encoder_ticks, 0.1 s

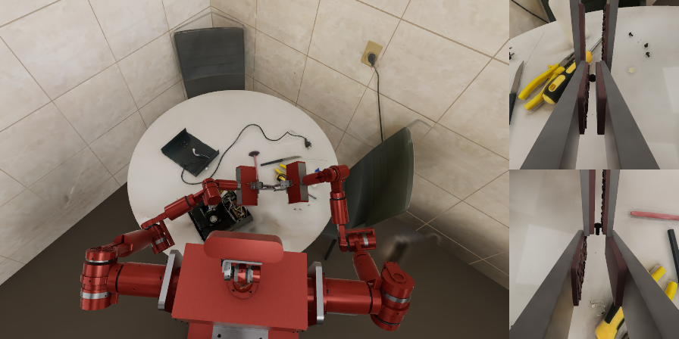R joints 143 -89 -103 -73 42 101 -76, 470 -102 89, 20 54 -82, 94 13 31, 14. L joints -117 -94 147 -88 -35 46 36, 465 -80 96, 26 -84 -48, -94 -12 -30, 5. Camera -119 -17 1225, 51 2 -86, 7 -100 3
3679,1038,874,1216,2530,3201,1181,14,714,974,3720,1048,1645,2573,2455,5

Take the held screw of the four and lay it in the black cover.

3679,1038,874,1216,2530,3201,1181,15,708,976,3720,1000,1667,2611,2415,0
